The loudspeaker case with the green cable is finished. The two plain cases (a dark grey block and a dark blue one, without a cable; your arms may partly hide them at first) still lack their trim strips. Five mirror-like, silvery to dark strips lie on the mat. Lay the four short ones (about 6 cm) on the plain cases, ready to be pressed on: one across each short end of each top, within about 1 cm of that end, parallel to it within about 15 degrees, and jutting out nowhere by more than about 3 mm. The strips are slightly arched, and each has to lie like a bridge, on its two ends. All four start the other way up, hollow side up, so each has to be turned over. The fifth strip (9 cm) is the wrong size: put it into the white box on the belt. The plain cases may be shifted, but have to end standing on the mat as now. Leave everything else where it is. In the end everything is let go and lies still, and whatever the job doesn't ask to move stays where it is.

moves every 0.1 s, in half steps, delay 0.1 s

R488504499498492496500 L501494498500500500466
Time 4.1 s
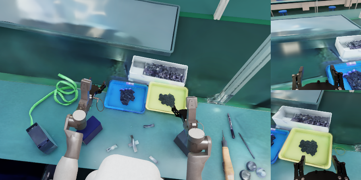C565 R562778358496560580600503503070e564769231 L452779397525530592596502473071e423770255

R476508499494482491500 L502488497500500500466
R456514492490464480500 L510478487500510500477
R442518484486450472500 L517472477500518500495
R442522474484442468500 L516472472500522500500
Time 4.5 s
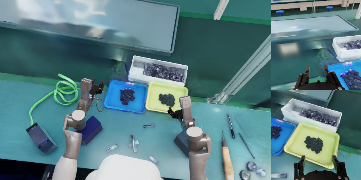C565 R554780357487565575597495522070e574765233 L454776395530530591595501469037e421770255

R448520469484438468500 L519476471500524500500
R455518464485436466500 L516482472502524501500
R460516463485436466500 L516484472502524501500
R465516459485438466500 L515484474500524500500
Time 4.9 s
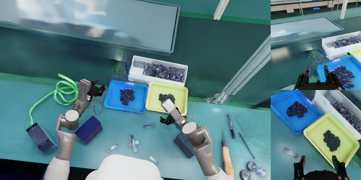C565 R542785349471577556575482564070e597753243 L458772389545529584588501452037e413768254

R470514460487438468500 L515484474500526500500
R469512457487436470500 L513484475500526500500
R472512457487436470500 L515484476502524501500
R473512453489436472500 L514484478502524501500
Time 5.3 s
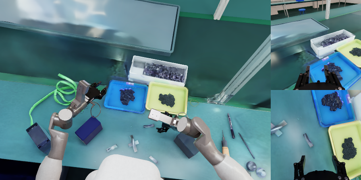C565 R534789338468589532534479592070e608738257 L463768383561529574577500437037e405765255

R474514448489436474500 L515486476500524500500
R474516441491434476500 L514486478500524500500
R475518437493434475500e494458558 L515486476500524500500
R476520428496434475500e495458554 L515486476502524501500
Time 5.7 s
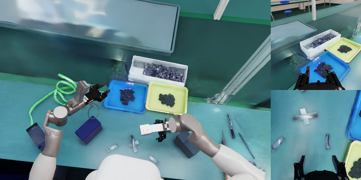C565 R529793326475596511484485598070e608731268 L467765378573529562565500424037e400762258

R482522420497432473500 L519486474502526501500
R487528406499434474500 L519484474500524500500
R492534397501436476500 L519484474500524500500
R503540408500448480500e493472530 L518486476501520498500
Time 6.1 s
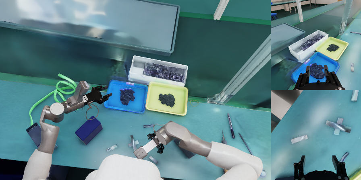C565 R526798309491600501439494579070e606726276 L471762372583528548550500413037e395759261

R513540425500460483500 L514488481500516500500
R514532458502480491500 L511492486500510500500
R505526476500494497500 L506494492500506500500
R503516492e498484513 L504496495
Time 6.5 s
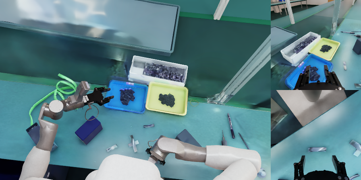C565 R528806297500600501423499564070e605723280 L474760368588528539540500409037e393758263

R501508496e496480515
R502500504
hold
hold
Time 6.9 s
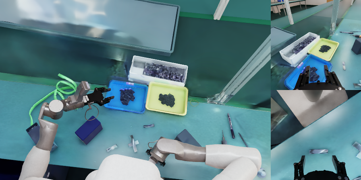C565 R528807296500600501423500564070e605721281 L474760368588528539540500408037e393757264

hold
R498506499
R497514498500498500500
R496520495
R496524495e491482523
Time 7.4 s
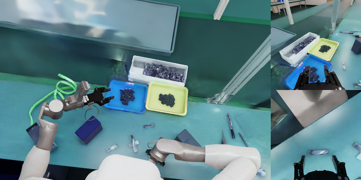C565 R527809296500600501422500563070e604721282 L474760368588528538540500408037e393757264

R498522496e490474527
R506514505
R503510502
R500506500
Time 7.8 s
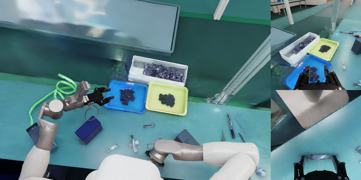C565 R527812296500600501422500563070e603719285 L474760368588528538540500408037e393757264

Re495486514
Re496484512
hold
hold
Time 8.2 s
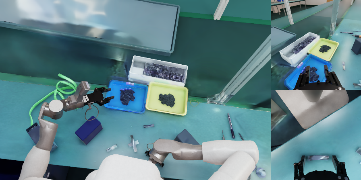C565 R527812296500600501422500563070e602718286 L474760368588528538540500408037e393757264

hold
R503500500500500500489
R501498498500500500489
R501500498500500500486
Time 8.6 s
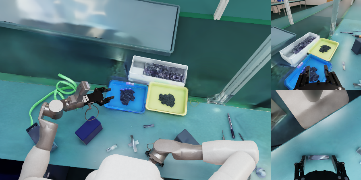C565 R527812296500600501422500563065e602717286 L474760368588528538540500408037e393757264

R500500500500500500491e494480515
R500502500500500500482e493476517
R502502501500498500485
R502502501500498500487
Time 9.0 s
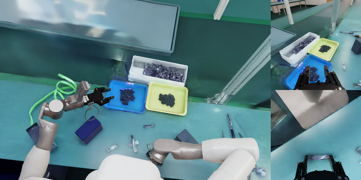C565 R527812295500600500422500563054e601715288 L474760368588528538540500408037e393757264

R502502501500500500487
R502502501500500500487
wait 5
R502486504 L506500492498502499500
R500468507500500503490 L512500487497504498500
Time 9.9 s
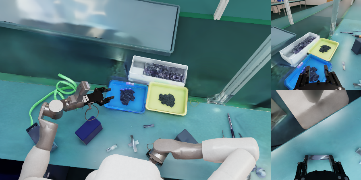C565 R527812295500600500422500562054e604713285 L474760367588528538540500408037e393757264

R491436526503500530490 L527500467490510493500
R487414545505498554490 L537500453486514489500
R494412562506502562490 L543500445482518487506
R493418567505504564490 L546500442479520485506
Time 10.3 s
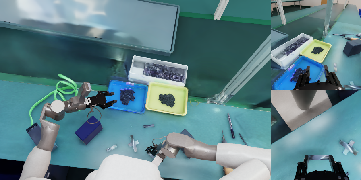C565 R524799300474597500423479560054e612708275 L479760361592526529532491406038e394758264

R497426568505506564490 L546500445477522483500
R497432568507508565490 L546500447477522483500
R497438565508508563490 L547498450477522483500
R495442564508506563490 L550498450477522483500e504500515
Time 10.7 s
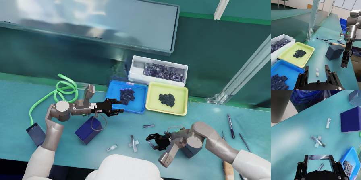C565 R520784313432573505443443559054e619706259 L488759349598518510515473405043e396759265

R492442564508506563490 L552498454479520485500e503498520
R491442563509506562490 L552504456480520487500
R482440561510506560490 L556500462480520487500
R478438561510504560490 L559498467482518487500
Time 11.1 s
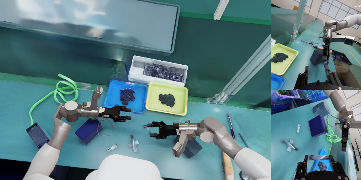C565 R518770325407534512478419555054e618710260 L498759339600507494497457410043e398760268

R465446547510502550490 L552498476488512489500e515502524
R458456536507502540490e472554531 L546498485492508494500e507498520
R460474517503500522490e481536519 L530504490
R470490507500502507490 L521500495
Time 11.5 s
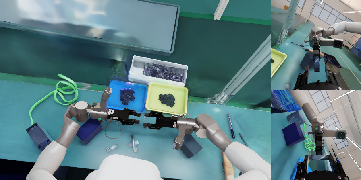C565 R511759334401500515507413549054e613718268 L509759335599501485488450414043e402761272

R483494503 L511498498
R493494500 L506498499
R497496500
R499496502
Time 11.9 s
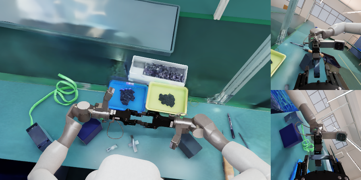C565 R509759335401500515508413549054e613720269 L510759334599501485487450414043e403761273

R499496502
R497496500
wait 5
L500502503500500500485
L502502504500500500485
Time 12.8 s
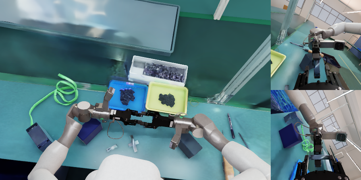C565 R509758335401500515508413549054e612720269 L510759334599501485487450414038e403761273

L502500504500500500472
L502500501500500500480
L500500500500500500488e488492506
Le488492506
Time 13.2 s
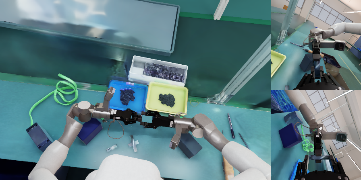C565 R509758335401500516508413549054e612720269 L510759335599500485487450414013e403761273

hold
hold
L499502502500500500506
hold
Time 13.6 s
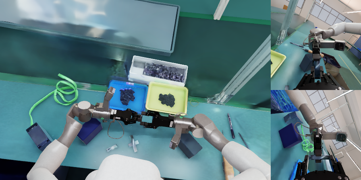C565 R509758335401500515508413549054e612720269 L510759335599501485487451414013e402760274

R500500500500498500517
R500500500500498500517
R502500501501500498514
R503502502
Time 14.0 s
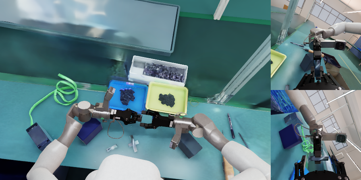C565 R508758335401500515507413549069e612720269 L510759335599501485488450414013e401760274

R517504500 L486504502503500502500
R531506498501498496500 L474512505505500506500e468478509
R544522501506492475500 L468522506520504527500e450458528
R550538502512484454500 L466532505533510549500
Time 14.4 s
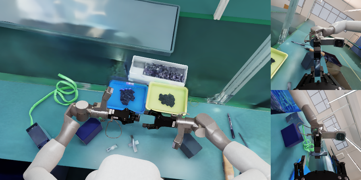C565 R513761334401508511499412548069e613718269 L506763336598510485491454411013e397756277

R542542511515480446500 L466524505542514558500
R529546514516478445500 L466522505540514560500
R514548515518476446500 L465520504536516562500
R508548516518478446500 L464518505535518563500
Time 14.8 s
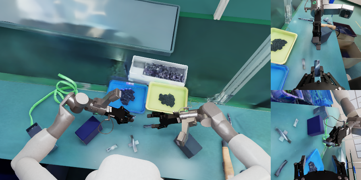C565 R520771335409541500462415538069e613711272 L499769337585550484497474403013e390745285

R504548515516478445500 L461516506534522562500
R499546512516476445500 L458516503532526561500e499404582
R496546512516474445500 L448518506529534561500e506392579
R496548509516474445500 L437520508526538562500
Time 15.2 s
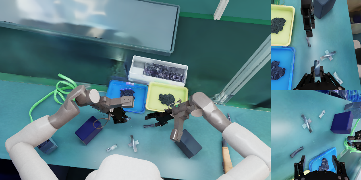C565 R521782338433574494426435520069e608706282 L490774338552584488488494401013e389729299

R496550509516476445500 L426518512524544555500
R494550508514476444500 L420516510522552548500
R495554506514474444500 L395510514520556540500
R495558506515474446500 L378504514519558534500e467394483
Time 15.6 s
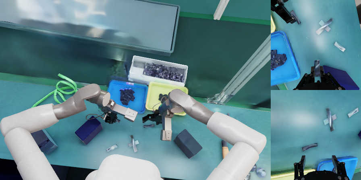C565 R522793340470595495405470501069e597701294 L474778339515599492455500411013e390709309

R498556503511480456500 L387500508516542522500
R497550500508484466500 L405496504510528513500
R501540498504492481500e467522518 L441504499504514505500
R501532496499498494500 L471512499e486476485
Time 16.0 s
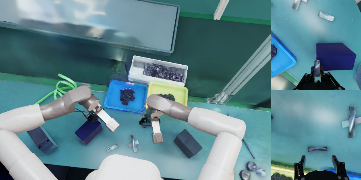C565 R522803341498600501401499487069e584701303 L454778341500600500433500426013e383697304

R500518497 L490510497e498478496
R498506499 L493502500
hold
hold
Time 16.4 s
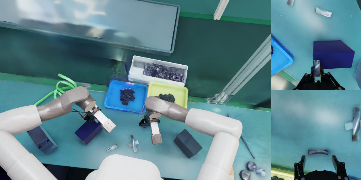C565 R522806341500600500401500487069e583704304 L451780341499600500432500427013e381694302

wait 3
R498508499 L501508498
R500516497500502500500 L500514500
R501522498 L498522499
R504524498 L497524500e510480507
